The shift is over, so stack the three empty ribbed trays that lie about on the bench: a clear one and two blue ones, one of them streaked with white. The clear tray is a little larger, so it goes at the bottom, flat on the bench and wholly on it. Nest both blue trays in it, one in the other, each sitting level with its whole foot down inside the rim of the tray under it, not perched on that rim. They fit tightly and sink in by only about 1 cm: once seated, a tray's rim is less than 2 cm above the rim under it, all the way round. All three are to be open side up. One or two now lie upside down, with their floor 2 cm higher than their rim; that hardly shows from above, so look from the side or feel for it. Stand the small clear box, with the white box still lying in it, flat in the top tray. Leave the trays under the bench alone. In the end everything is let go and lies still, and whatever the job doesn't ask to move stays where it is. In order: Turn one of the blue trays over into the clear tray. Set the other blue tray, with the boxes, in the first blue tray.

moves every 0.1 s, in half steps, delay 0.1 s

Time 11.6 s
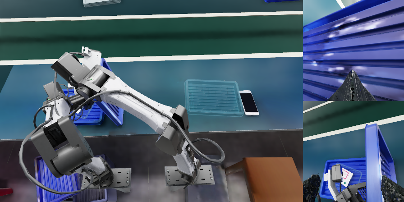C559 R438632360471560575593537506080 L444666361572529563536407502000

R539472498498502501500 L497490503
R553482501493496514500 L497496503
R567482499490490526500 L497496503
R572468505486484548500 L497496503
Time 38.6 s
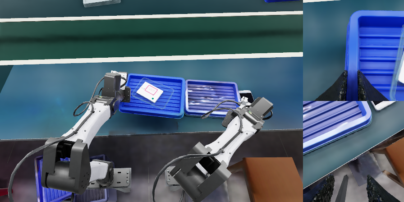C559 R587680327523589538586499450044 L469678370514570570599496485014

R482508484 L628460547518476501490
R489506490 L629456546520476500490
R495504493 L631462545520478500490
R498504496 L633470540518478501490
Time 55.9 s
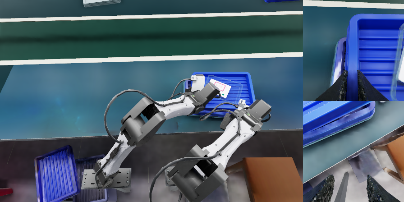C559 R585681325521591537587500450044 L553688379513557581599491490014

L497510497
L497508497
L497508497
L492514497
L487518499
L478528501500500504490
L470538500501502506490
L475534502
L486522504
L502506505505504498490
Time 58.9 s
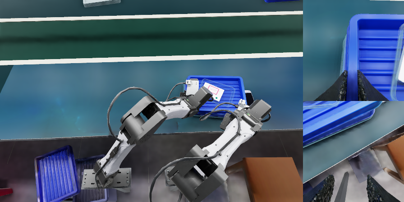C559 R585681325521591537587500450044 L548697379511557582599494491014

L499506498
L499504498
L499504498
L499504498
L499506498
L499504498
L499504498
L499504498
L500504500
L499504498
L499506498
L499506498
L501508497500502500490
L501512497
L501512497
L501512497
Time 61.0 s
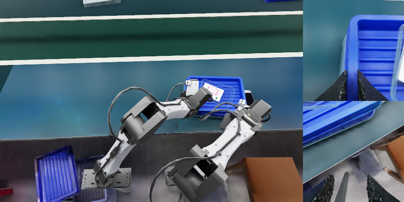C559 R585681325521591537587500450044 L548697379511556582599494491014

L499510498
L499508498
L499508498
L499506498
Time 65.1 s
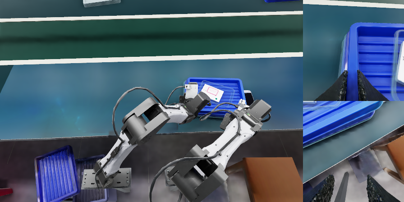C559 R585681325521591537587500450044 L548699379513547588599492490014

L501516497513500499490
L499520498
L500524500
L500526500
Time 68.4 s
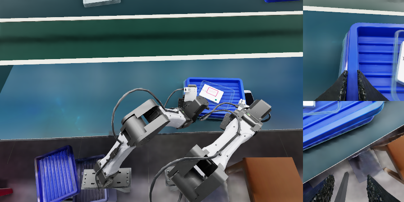C559 R585681325521591537587500450044 L547697377513541590599491490014

L471520489488500516490
L471520489488500516490
L472518491488500516490
L471520489488500516490
L472518491488500516490
L472518491488500516490
L472518491488500516490
L472518491488500516490
L474512490489500516490
L474506490490500513490
L474494492492500512490
L477478493493500510490
L477464493494500507490
L481446495
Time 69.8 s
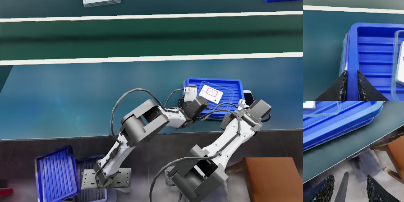C559 R585681325521591537587500450044 L546698376512542590599493490014

L484432498
L487418501
L493412505504500494490
L500408509507500490490
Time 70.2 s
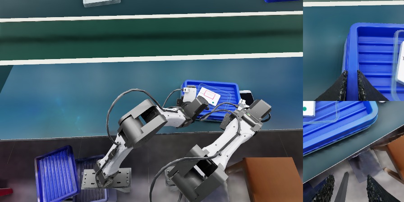C559 R585681325521591537587500450044 L543698374509548587599499490014

L506410513509500490490
L510412513510500489490
L529414516513500485490
L545416517514500483490
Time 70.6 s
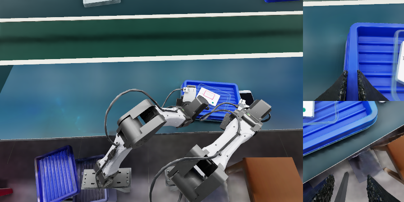C559 R585681325521591537587500450044 L543698374509549587600499490014

L563420518516500482490
L578428523517500479490
L567430527518496477490
L549428531518494477490
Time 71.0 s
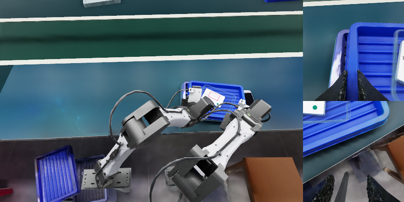C559 R585681325521591537587500450044 L550698373512548587599500487014

L526422530517492479490
L519420529517492479490
L517420528517492479490
L517420528517492479490
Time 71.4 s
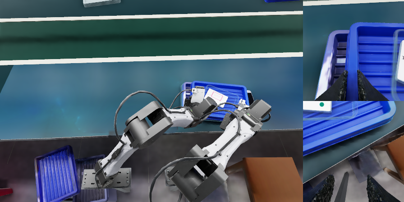C559 R585681325521591537587500450044 L553698373512548587599499486014

L517420528517492479490
L517420528517492479490
L514424527515492480490
L510438522513494481490
L505452517511496484490
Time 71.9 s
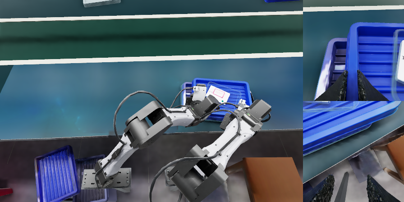C559 R585681325521591537587500450044 L555694375512545589599497488014

L503462512508496488490
L504468509506498489490
L502472505505500491490
L504474505503500492490
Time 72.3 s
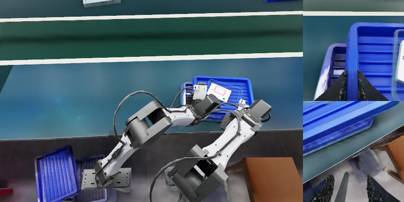C559 R585681325521591537587500450044 L555692376512542590599495489014

L502478504502500495490
L501482502
L500482500
L500486500
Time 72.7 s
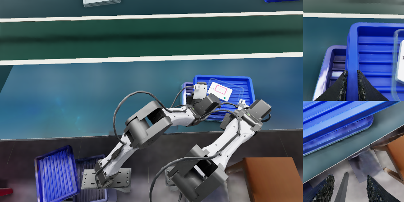C559 R585681325521591537587500450044 L556690376513541590599493489014

L500492500
hold
L500506500
L500506500
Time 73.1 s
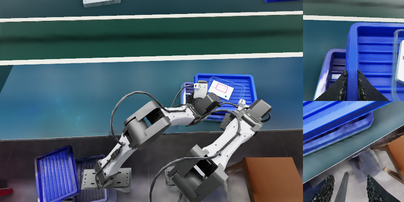C559 R585681325521591537587500450044 L556688376514540591599492489014

L500508500
L500508500
L498508501
L498508501
L497510499
L497508499
L490508498
L483506496496500502490
L476506495495498504490
L469504494493498505490
L472506491493500505490
L475510489493500505490
L483516490494502507490
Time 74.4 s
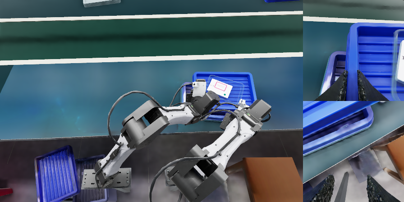C559 R585681325521591537587500450044 L554686377512540591599491491014

L486522489494502507490
L486522489494502507490
L486522489494502507490
L490516491495502504490
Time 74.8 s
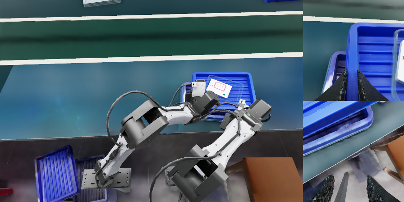C559 R585681325521591537587500450044 L553687376512541591599492491014

L495506493
hold
L500494500
hold
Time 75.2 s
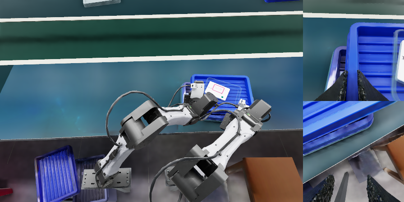C559 R585681325521591537587500450044 L552688375512543590599493490014

hold
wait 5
L495506502
L490510502
L476518506
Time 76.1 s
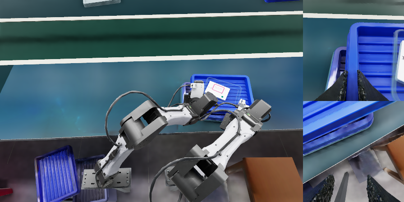C559 R585681325521591537587500450044 L551689375512543589599493490014

L472516510
L475510513507500495490
L486502513508500494490
L502496510509502492490
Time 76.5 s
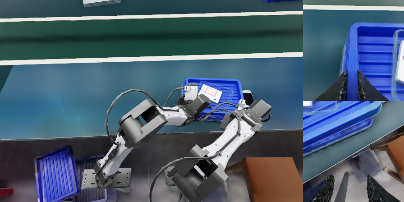C559 R585681325521591537587500450044 L544696376509546588600496492014

L512494508509504492490
L514498507508504494490
L511504506507504497490
L509508505
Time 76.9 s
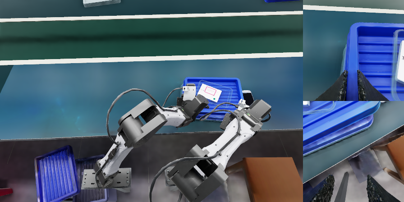C559 R585681325521591537587500450044 L544696376510543589599492492014

L508514503
L508516503
L508518503
L506518504
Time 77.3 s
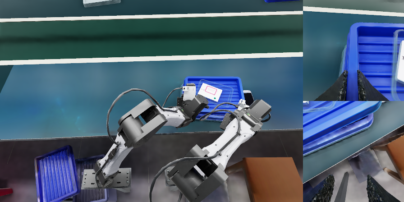C559 R585681325521591537587500450044 L544695377511542590599491492014

L505520502
L505520502
L505520502
L504522500
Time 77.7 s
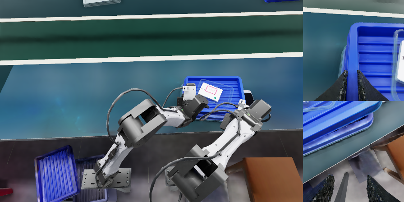C559 R585681325521591537587500450044 L545695377512541590599491491014

L503524501
L502524499
L499516498
L500506500
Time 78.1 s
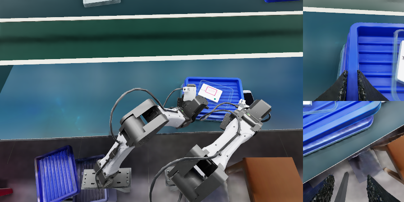C559 R585681325521591537587500450044 L545697377512541590599492490014

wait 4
L499500498
L499500498
L497502493497500499490
L495506489496500500490
L493506484494500501490
L490502482493500499490
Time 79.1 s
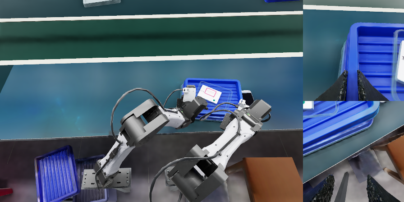C559 R585681325521591537587500450044 L545699376512542590599493490014

L488500483492500501490
L485496485492500501490
L479498483492500506490
L477500482491500508490
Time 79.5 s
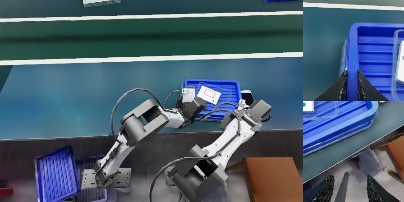C559 R585681325521591537587500450044 L544700376512543590599493490014

L475500483490500511490
L473500483490500513490
L473500483489500514490
L473500483489500514490
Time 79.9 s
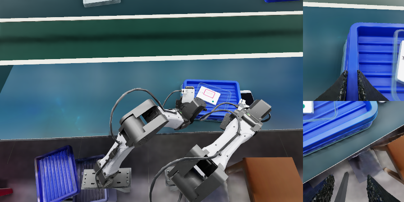C559 R585681325521591537587500450044 L543700375512543589599493490014

L476500484490500513490
L478500485490500513490
L478500485490500513490
L478500485490500513490
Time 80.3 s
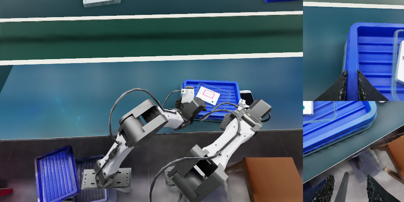C559 R585681325521591537587500450044 L543700375511544589599494490014

L481500487491500510490
L488498492494500507490
L494496496
L499496498
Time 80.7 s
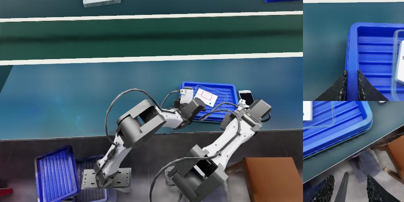C559 R585681325521591537587500450044 L540700373509548587600498491014

L500496500
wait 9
L502498499502498499490
hold
L501500497504496498490
L502500499
L501502502504498498490
L499502507504500498490
L500504509504504498490
L502504505504502498490
L503506501
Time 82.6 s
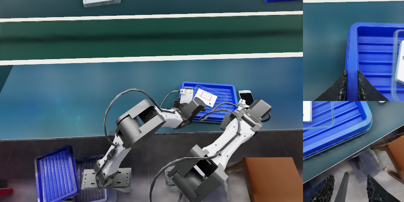C559 R585681325521591537587500450044 L540700373509549587600499490014

L502506499504498498490
L502508499
L502508499
L501508502
L501508502
L501508502
L501508502
L499508503
L499508503
L499508503
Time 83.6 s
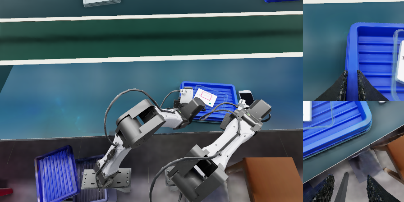C559 R585681325521591537587500450044 L540700373509548587600499491014

L501510502
L501510502
L500508500
L499510498
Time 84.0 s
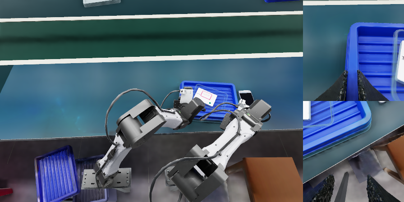C559 R585681325521591537587500450044 L540700374508546588600499491014

L499510498
L499508498
L499508498
L500508500
L500508500498504501490
L501508502498506501490
L502508504498508501490
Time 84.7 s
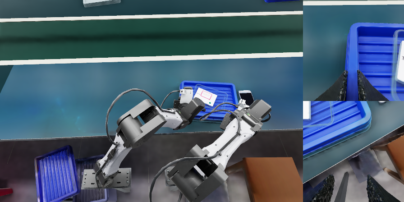C559 R585681325521591537587500450044 L540700374508546588600498491014

L503510503496508502490
L503510501496506502490
L503512497496502502490
L501512493496500502490
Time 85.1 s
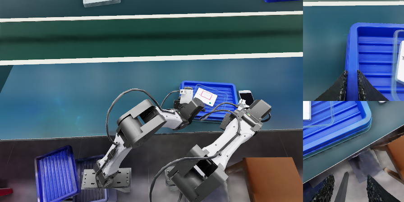C559 R585681325521591537587500450044 L540700374509545589600498491014

L500512489496496502490
L499512487495494502490
L498514490495494502490
L499514492495496502490
L503516497493502503490
L504516500493508503490
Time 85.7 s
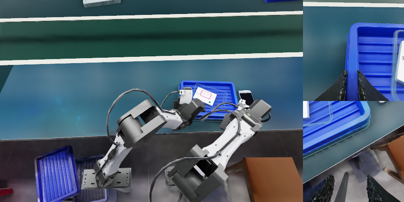C559 R585681325521591537587500450044 L539700374507544589600497494014

L505516502493508503490
L507518501493510505490
L508518499493510503490
L507518497493508503490
L505518496493506503490
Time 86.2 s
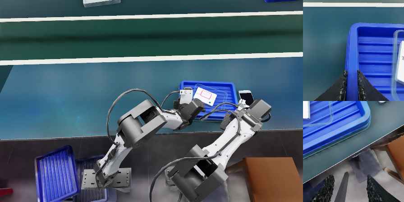C559 R585681325521591537587500450044 L539700374507544589600498493014

L505518496493506503490
L505518496493506503490
L505518496493506503490
L505518496493506503490
L505518496493506503490
L505518496493506503490
L505516496495504502490
L503514497495504502490
L503514497495504502490
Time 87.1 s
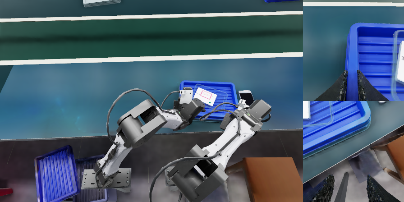C559 R585681325521591537587500450044 L540700374508545589600498493014

L502514495495504502490
L502514495495504502490
L502514495495502504490
L502514495495502504490
L502514495495502504490
L502514495495502504490
L502514495495502504490
L502514495495502504490
L502514495495502502532
L500514496495502504532
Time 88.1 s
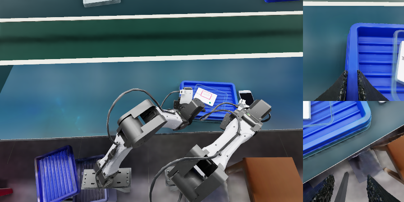C559 R585681325521591537587500450044 L540700374508545589600497492017

L500514496495502504525
L504510494495504504500
L504510494495504504500
L504510494495504504500
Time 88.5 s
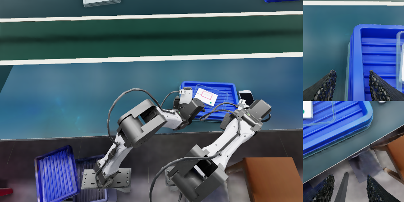C559 R585681325521591537587500450044 L539701374508545589600497493044

L504510494495504504500
L502508495
L502508495
L503494497498502501500
L505478498499502498500
L505450498500502496500
L505422498502502495500
L505392491503502492500
L505362487505502491500
L504340485509498490500
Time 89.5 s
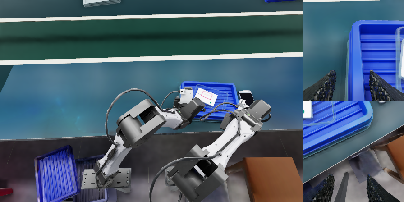C559 R585681325521591537587500450044 L539700373508549587600500490045

L508330483513498485500
L505354487514496487500
L498386490513496490500
L494410496512494493500
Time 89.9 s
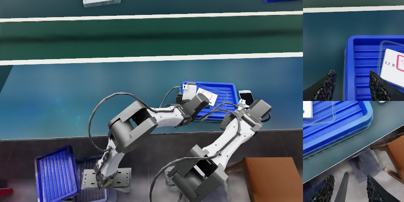C559 R585681325521591537587500450044 L541688371511549586599498489045

L491416500511494491500
L495412502513494490500
L497408503514494487500
L497406503516494486500
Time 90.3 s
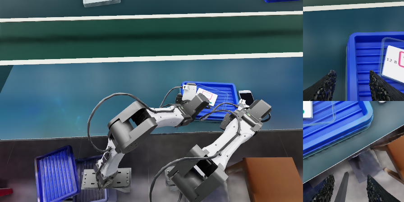C559 R585681325521591537587500450044 L540689370510551585599500488045

L500406504515494485500
L500408504515494485500
L498424505514494487500
L495454502510494493500
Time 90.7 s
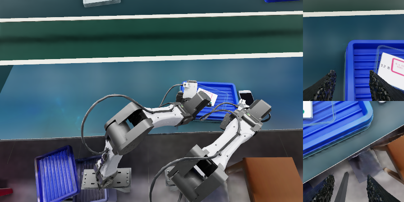C559 R585681325521591537587500450044 L541681370512547587599496489045

L494484501504496500500
L496504502
L498506501
L500506500
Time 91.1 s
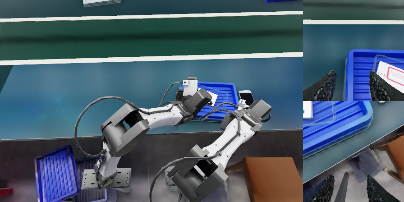C559 R585681325521591537587500450044 L540676370510544589599494491045

L500508500
L500508500
L500508500
L500508500
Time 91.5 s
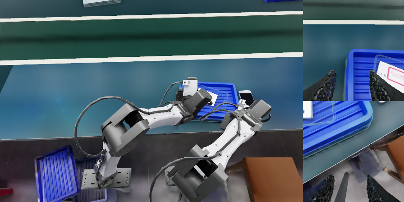C559 R585681325521591537587500450044 L540676370510544589599494491045

L500506500
L500508500
L500506500
L500506500
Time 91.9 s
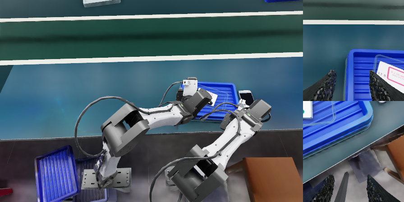C559 R585681325521591537587500450044 L540676370510544589599494491045

L500506500
L500506500
L500506500
L502506499
